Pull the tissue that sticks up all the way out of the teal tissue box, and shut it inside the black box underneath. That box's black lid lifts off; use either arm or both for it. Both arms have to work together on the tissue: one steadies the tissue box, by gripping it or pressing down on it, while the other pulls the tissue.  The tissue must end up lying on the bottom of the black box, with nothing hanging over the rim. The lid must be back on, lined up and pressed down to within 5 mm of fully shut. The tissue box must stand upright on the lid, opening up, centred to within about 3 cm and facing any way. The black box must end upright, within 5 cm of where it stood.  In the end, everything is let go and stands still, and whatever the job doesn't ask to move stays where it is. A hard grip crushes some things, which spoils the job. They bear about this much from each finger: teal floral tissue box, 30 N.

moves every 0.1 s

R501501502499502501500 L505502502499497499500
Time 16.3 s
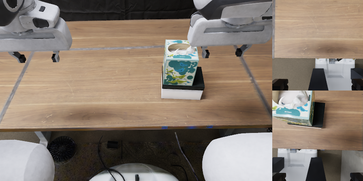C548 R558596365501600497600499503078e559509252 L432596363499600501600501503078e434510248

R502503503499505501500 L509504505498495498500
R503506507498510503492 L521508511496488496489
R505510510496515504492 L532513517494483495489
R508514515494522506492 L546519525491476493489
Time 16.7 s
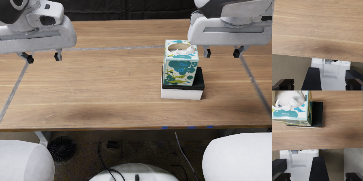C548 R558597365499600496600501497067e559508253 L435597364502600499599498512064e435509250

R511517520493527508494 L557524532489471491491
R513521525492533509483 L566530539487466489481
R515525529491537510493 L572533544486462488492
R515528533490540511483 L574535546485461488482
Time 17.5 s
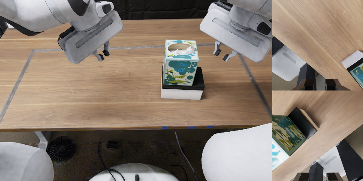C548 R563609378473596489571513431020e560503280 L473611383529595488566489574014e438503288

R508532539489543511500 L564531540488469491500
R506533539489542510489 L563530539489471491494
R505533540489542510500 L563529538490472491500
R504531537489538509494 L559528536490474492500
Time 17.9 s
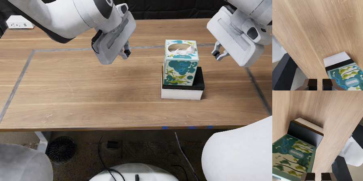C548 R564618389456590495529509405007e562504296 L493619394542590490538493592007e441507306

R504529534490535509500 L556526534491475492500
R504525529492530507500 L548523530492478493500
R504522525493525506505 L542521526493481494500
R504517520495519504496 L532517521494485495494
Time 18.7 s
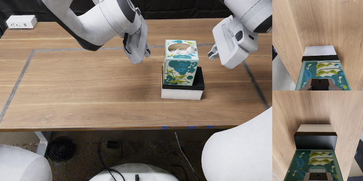C548 R564626399447585504492500400000e563507309 L510626404552585494512500599000e446514320

R503503504500503500500 L507504503
R503503504 L506504502
R503503503 L506505502
R503503503 L505504502
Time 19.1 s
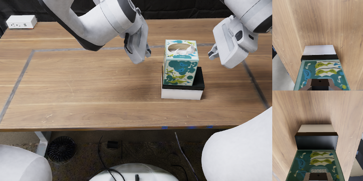C548 R564626399447585505491500400000e563507310 L510627405552585494510501599000e446514321

R502503502 L504503502
R501502501 L502502501
hold
hold
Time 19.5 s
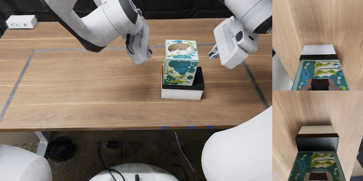C548 R565627400448585505490500401000e563508310 L511628405553585494510501600000e447515322

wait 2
R496500500 L502499499
R494500501 L505499499
R487501502 L513499499500499500500
R481502503500499500500 L519499499
R477503503 L523500499500498500500
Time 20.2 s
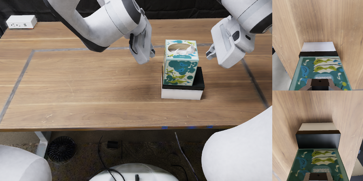C548 R562627401447585505490500400000e563508311 L515627405553585495509501600000e448515322

R475503503500498499500 L525501499
R475503502 L523502499
R476503502 L521502500
R479502501 L518502501
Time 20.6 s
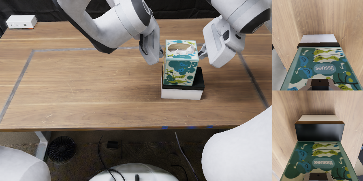C548 R555628402447585505492500400000e561508311 L522627404553585496508501600000e450516323

R481502500 L515502501
R485501499 L512502501
R485501498 L512502501
R485501497 L511501500
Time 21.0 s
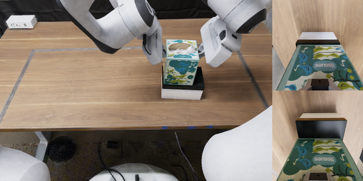C548 R554628403448585506491501400000e561508312 L524627404553585496507501600000e451517323

R484501497 L511501500
R484500496 L511501499
R484500496 L511500499
R484495496 L510495499
R484490496 L510490498
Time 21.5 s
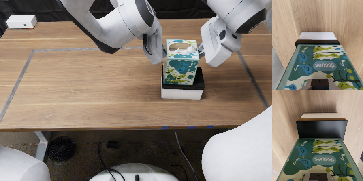C548 R554628403448585506490501400000e561508311 L524627405553585496506501600000e451517323

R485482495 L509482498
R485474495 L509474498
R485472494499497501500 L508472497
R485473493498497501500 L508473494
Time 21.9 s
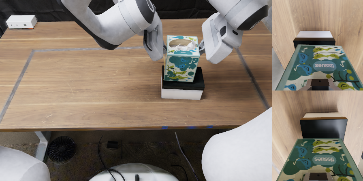C548 R554625404449586508489502401000e561507309 L524624406553585498505499600000e450516323

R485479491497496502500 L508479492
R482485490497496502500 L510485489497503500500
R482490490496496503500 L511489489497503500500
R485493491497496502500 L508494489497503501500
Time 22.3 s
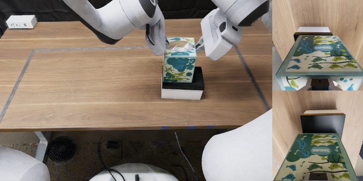C548 R552621404448585507490502401000e560506307 L527619406554584498505498600000e450515320

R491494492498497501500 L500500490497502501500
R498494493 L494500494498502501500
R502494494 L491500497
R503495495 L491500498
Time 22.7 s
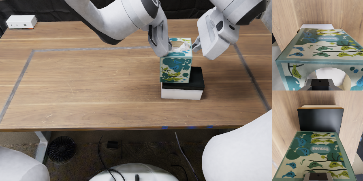C548 R549620403447585505492500400000e560506306 L528619404554584496507501600000e451515320

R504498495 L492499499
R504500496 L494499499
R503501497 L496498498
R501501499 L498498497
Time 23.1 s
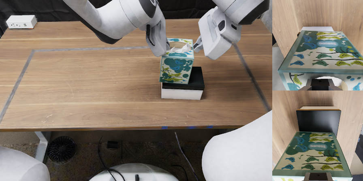C548 R550619402448585504492500400000e560506305 L527619405553585495507501600000e450515320

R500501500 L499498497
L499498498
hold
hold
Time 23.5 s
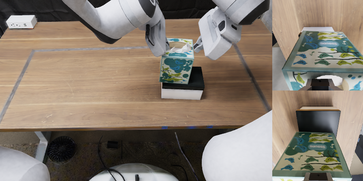C548 R550619402448585504492500400000e560506305 L526619404553585496507501600000e450514319

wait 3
R501500501 L499499501
R503499501 L496497501
R509499501 L487495503
R513499501500501500500 L479493506
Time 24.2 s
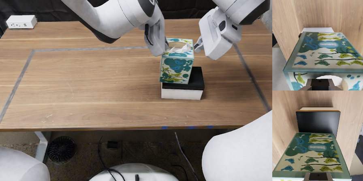C548 R551619402448585504492500400000e560506305 L525618404553585496508500600000e449514319

R518501503500502500500 L470495509500502500500
R521504504500503501500 L465497512
R520509504 L468506510500503500500
R519514504 L473513508
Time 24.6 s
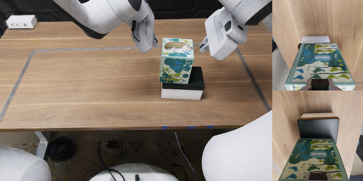C548 R556620401448585506489500401000e561506305 L515618408553585495510500600000e447513319

R515520504 L482522504
R513524505 L489527503
R510522506 L495527503
R508519508 L498524505
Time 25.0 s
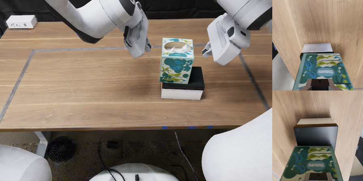C548 R559625400448586504490498401000e562507308 L510623407552585492512502599000e446514320

R507513509 L500517507
R506509510503501501500 L501511508
R505506511503502501500 L502507508501498499500
R505505511503502501500 L503506508502497499500
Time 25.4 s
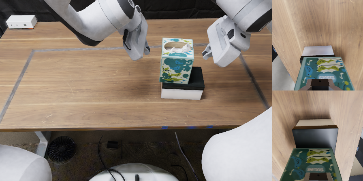C548 R559626400448585503490497401000e562507310 L509626407551585492512502599000e446515322

R505505510503501501500 L503505507501498499500
R505505510503501500500 L504504506
R504505508 L504502504
R502504506 L504500503
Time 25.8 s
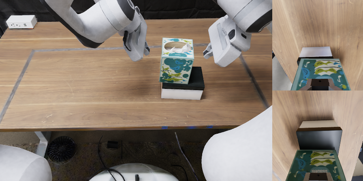C548 R560627402448585505489499401000e562508311 L509627408552585493511501599000e446516323

R500503503 L504499502
R498501502 L503499501
R498499500 L502499500
R498498500
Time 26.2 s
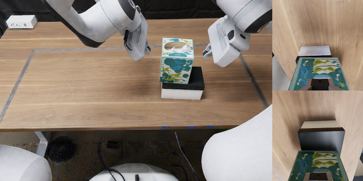C548 R560628403448585506489500401000e562508312 L510627409552585494511501599000e446516323

R499498499
hold
R501499498
R500499498
R500499498
R500499498
R500499498
R496499499 L503500499
R493499499 L507500499
R485500500 L514501498
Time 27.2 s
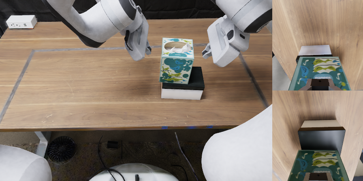C548 R559628403448585506489500401000e562508312 L511627408552585493512501599000e447516323

R479500501 L520502498
R476500501 L524502499
R474501501 L525502499
R476501500 L523501500
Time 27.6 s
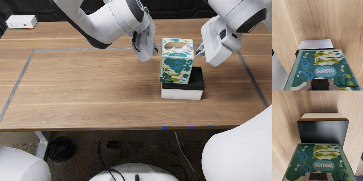C548 R553628404447585506490501401000e561508313 L518627407552585493512501599000e449517324

R478501500 L520501501
R482501499 L515501502
R484501499 L513501503
R485500498 L511500502
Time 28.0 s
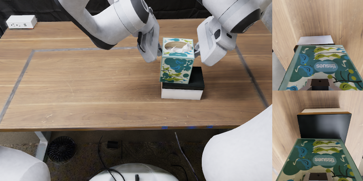C548 R551628405448585507489501401000e560508313 L521627407553585493512501599000e450518325

R485500498 L512500502
R484500497 L512500501
R484499497 L512499500
R484495497 L511495500
R484491496 L511490500
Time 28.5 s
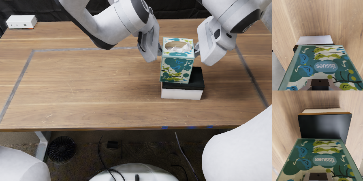C548 R551628405449585507489501401000e560508312 L521627407553585494511501599000e450518325

R485482496 L510482500
R485475496 L510474500
R485474495 L509472498
R485476493497498501500 L508472496
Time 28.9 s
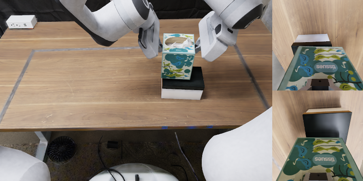C548 R551623406449586510487503401000e560507310 L521624409553585496510499600000e450517324

R484483491496498502500 L508478494
R484489490496498502500 L508484493
R484494490495498502500 L508488493
R484496490495497502500 L508490492
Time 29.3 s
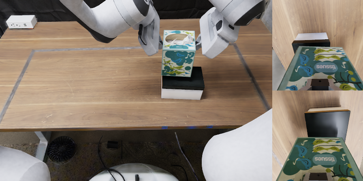C548 R551620406450586511486504401000e560507307 L521621409553585496510499600000e449516322

R484496490495497502500 L508491493
R484496490495497502500 L508491493
R484496490495497502500 L508491493
R484496491496497502500 L508491493
R484496491496497502500 L508491493
R484496491496497502500 L508491493
R484496491496497502500 L508491493
R484496491496497502500 L508491493
R484496491496497502500 L508491493
R476496490496497502500 L499491492
R468496488496497502500 L491490490
R449496486496497502500 L472490488
R432496484496497502500 L455489485
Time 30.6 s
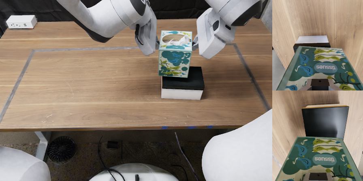C548 R548620406449586509487503401000e559506307 L519621409553585495509500600000e449516322

R420496483497498502500 L443488482
R416496483497499501500 L438487480
R417496483 L439486477
R419497483 L441486476
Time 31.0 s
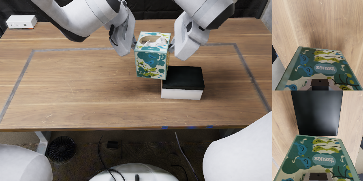C548 R526620403449586507488501401000e555506305 L496621408551586495509500600000e442512317

R423501483 L444490475
R425505484 L447495475
R429517485 L451507476499502498500
R432528488 L454517477499501497500
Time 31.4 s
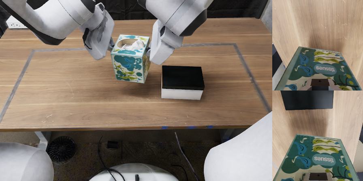C548 R506621399449585508488502401000e551506306 L477623405551586496509499600000e438509313

R436539490 L458526478499502497500
R439545493 L461532480498502498500
R448546497 L469535484
R455546501 L477537489
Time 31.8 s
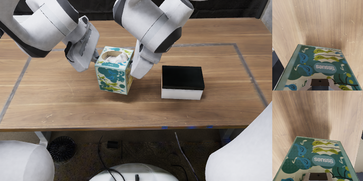C548 R493633394449586507487500401000e545510314 L463633401552586494510500600000e435510315

R464543504 L485537492
R469541506 L490537494
R474534506 L496531495
R478529506 L499525496
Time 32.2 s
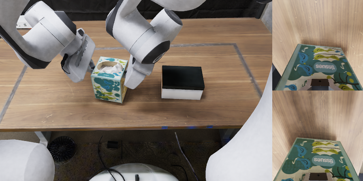C548 R488644394449586506487499401000e542515323 L458643399551586494510501599000e434514322

R481522506 L502518497
R483518506 L503514499
R485513505 L503509500
R487509504 L502506501
